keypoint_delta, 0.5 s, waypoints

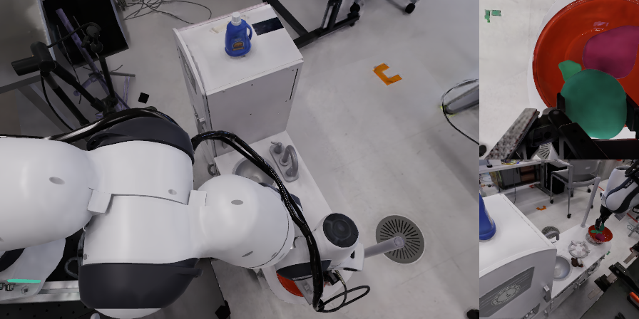R 212 932 93, 6 99 -10, -52 11 85, 56. Camera 1046, 0 91 42, 100 0 0

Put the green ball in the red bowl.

R504517498475505534516495466
